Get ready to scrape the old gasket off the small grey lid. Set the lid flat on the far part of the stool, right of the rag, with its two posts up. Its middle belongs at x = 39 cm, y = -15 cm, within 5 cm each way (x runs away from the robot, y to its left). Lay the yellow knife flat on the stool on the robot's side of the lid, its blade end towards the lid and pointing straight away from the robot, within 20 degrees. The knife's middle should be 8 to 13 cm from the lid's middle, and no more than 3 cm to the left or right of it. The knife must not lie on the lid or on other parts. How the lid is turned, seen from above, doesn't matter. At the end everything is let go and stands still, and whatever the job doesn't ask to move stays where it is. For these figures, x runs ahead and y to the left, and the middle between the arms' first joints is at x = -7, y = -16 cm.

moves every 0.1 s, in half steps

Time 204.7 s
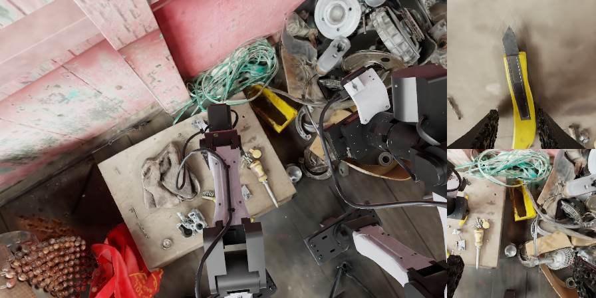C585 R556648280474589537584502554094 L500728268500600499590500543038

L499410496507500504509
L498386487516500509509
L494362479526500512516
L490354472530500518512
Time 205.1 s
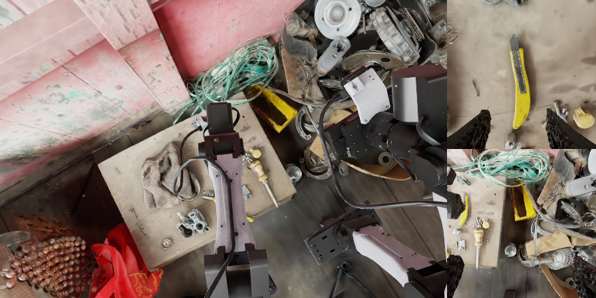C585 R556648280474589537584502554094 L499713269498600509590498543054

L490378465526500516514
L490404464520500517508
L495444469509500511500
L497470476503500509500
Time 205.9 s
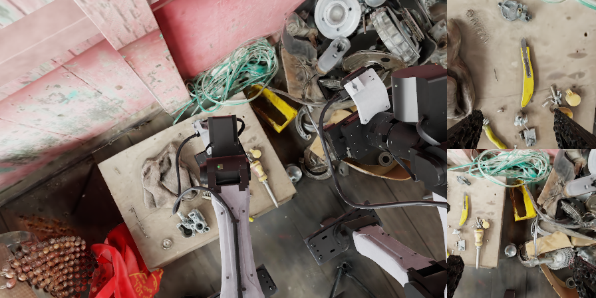C585 R556648280474589537584502554094 L498700266491598520590499543064

L502484488
L500486494
L499492498
hold
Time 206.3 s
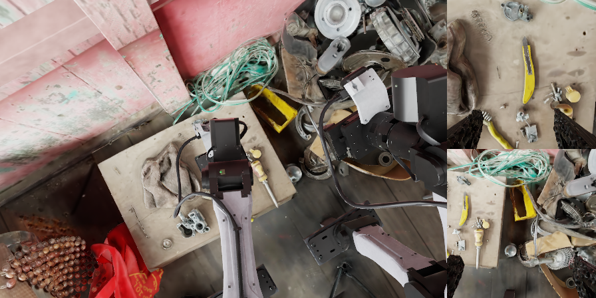C585 R556648280474589537584502554094 L498697265489597521590501543064

hold
hold
hold
hold
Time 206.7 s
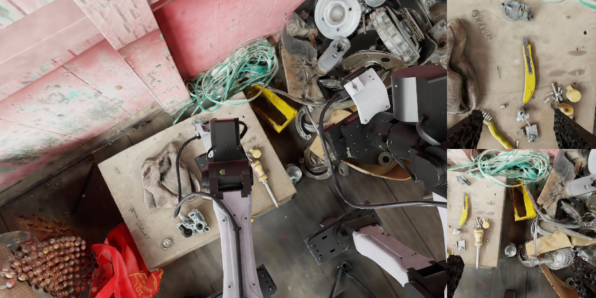C585 R556648280474589537584502554094 L498697265489597521590501543064

hold
hold
hold
hold
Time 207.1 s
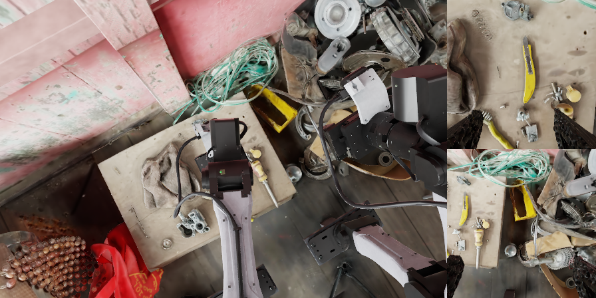C585 R556648280474589537584502554094 L498697265489597521590501543064

hold
hold
hold
hold
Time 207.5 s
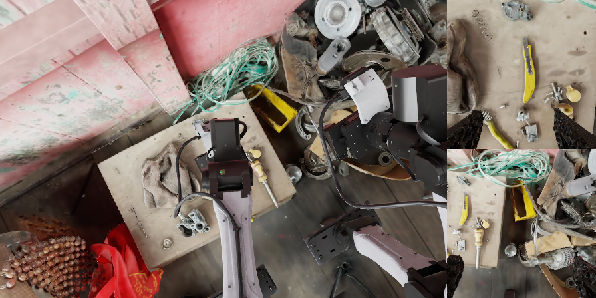C585 R556648280474589537584502554094 L498697265489597521590501543064

done
